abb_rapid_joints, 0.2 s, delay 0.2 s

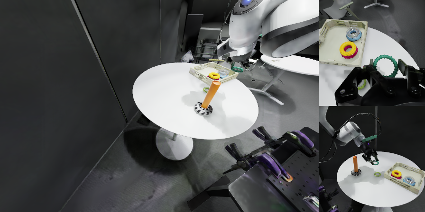R joints 14 14 -11 -125 -56 128 -55, 565 -110 206, 11 -69 -71, -99 -16 1, 62. Camera 278 509 437, 63 -29 -72, -42 -91 1
MoveAbsJ [13.9,13.8,-10.9,-125.0,-55.9,127.9,-55.0], vmax, fine, tool0;
g_MoveTo 62.5;

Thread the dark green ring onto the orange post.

MoveAbsJ [18.2,8.7,-6.8,-126.0,-51.6,119.7,-53.7], vmax, fine, tool0;
g_MoveTo 22.5;
